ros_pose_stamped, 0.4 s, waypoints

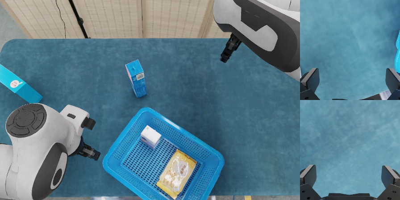R 603 -287 276, 0 0 -100, 81 -59 0, 85. L 310 197 144, 0 0 -100, -39 -92 0, 85. Camera 199 -22 824, 39 -1 -92, -1 -100 0
right_pose: {position: {x: 0.6031, y: -0.2865, z: 0.2759}, orientation: {x: -0.891, y: -0.455, z: 0.001, w: 0.001}}
right_gripper: {position: 0.0847}
left_pose: {position: {x: 0.3101, y: 0.1969, z: 0.1441}, orientation: {x: 0.980, y: -0.201, z: -0.001, w: 0.001}}
left_gripper: {position: 0.0849}

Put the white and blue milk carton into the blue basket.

right_pose: {position: {x: 0.6029, y: -0.2865, z: 0.2761}, orientation: {x: -0.890, y: -0.455, z: 0.001, w: 0.001}}
left_pose: {position: {x: 0.3291, y: 0.3522, z: 0.1472}, orientation: {x: 0.985, y: -0.174, z: -0.001, w: -0.003}}
left_gripper: {position: 0.0850}
